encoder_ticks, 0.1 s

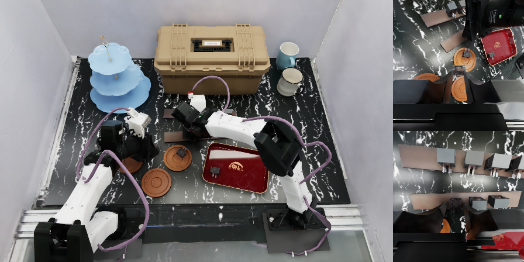R joints 51 122 90 -34 25 44, 342 25 36, 57 0 -82, 1 -100 0, 47. L joints -7 58 32 -18 33 6, 244 181 107, 53 -61 -59, -56 -77 30, 31. Camera -164 50 946, 49 -3 -87, -5 -100 0
2632,3432,3068,1656,2337,2551,47,1973,2713,2407,1842,2426,2117,31

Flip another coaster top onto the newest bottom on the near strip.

2634,3400,3091,1623,2345,2536,47,1983,2703,2390,1883,2460,2038,20
